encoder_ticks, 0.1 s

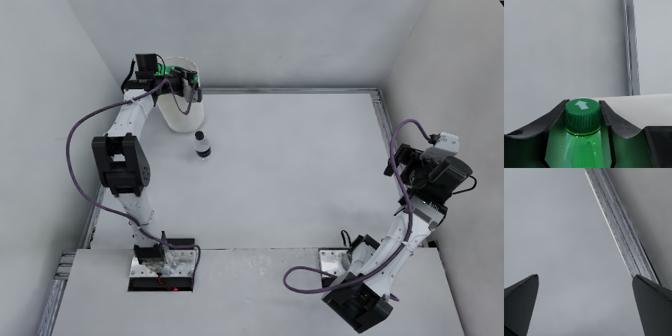R joints -43 40 44 -29 -24 -7, 232 -429 264, 88 -26 -39, -30 -95 -5, 88. L joints 2 115 104 -24 50 97, 565 214 272, 54 -75 -38, -52 6 -85, 29. Camera -160 18 956, 48 0 -88, 0 -100 0
1558,2506,2546,1722,1770,1967,88,2068,3359,3232,1772,2613,3150,29

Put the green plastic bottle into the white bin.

1558,2506,2546,1722,1770,1967,88,2067,3347,3222,1780,2608,3145,0
